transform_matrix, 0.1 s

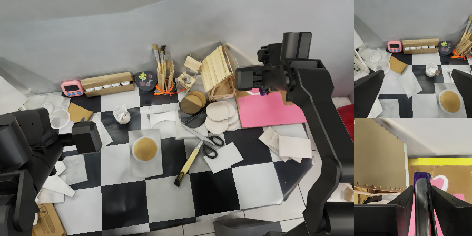R 489 -292 160, 59 0 -80, -2 -100 -1, 18. L 351 230 281, 77 -1 -63, 0 -100 2, 86. Camera 149 4 750, 37 -5 -93, -13 -99 0
right matrix: 0.805 -0.018 0.593 0.489 -0.021 -1.000 -0.002 -0.292 0.593 -0.011 -0.805 0.160; gripper: 0.018
left matrix: 0.635 0.000 0.773 0.351 0.015 -1.000 -0.012 0.230 0.773 0.019 -0.634 0.281; gripper: 0.086

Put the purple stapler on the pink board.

right matrix: 0.796 -0.046 0.604 0.535 -0.040 -0.999 -0.022 -0.354 0.604 -0.006 -0.797 0.128; gripper: 0.000
left matrix: 0.634 0.000 0.773 0.351 0.015 -1.000 -0.012 0.230 0.773 0.019 -0.634 0.281
